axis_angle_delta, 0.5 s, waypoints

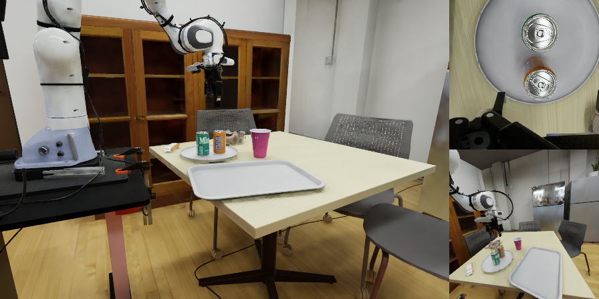R 540 103 222, 0 0 -100, -1 100 0, 87. Camera 118 -954 317, 40 88 -25, 91 -41 0

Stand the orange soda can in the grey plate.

position: 0.0 -0.1 0.0; rotation: 0.56 -0.07 0.83 0.2; gripper: 8.7
